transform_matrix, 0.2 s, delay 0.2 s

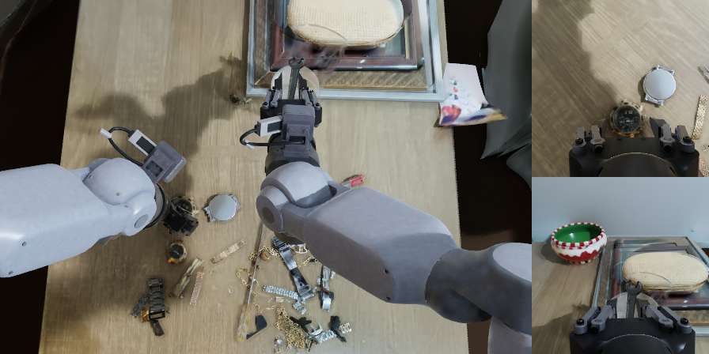R 662 -121 124, 86 -8 -51, -9 -100 0, 27. L 481 75 17, 19 -18 -97, -71 -71 -1, 61. Camera 151 -45 1163, 31 -2 -95, -7 -100 0
right matrix: 0.510 -0.088 0.856 0.662 -0.044 -0.996 -0.076 -0.121 0.859 0.001 -0.512 0.124; gripper: 0.027
left matrix: 0.680 -0.709 0.189 0.481 -0.685 -0.705 -0.181 0.075 0.262 -0.006 -0.965 0.017; gripper: 0.061

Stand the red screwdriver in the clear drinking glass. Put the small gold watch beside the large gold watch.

right matrix: 0.511 -0.088 0.855 0.626 -0.044 -0.996 -0.076 -0.119 0.859 0.001 -0.513 0.150
left matrix: 0.683 -0.707 0.185 0.471 -0.683 -0.707 -0.184 0.077 0.261 -0.001 -0.965 0.056; gripper: 0.046
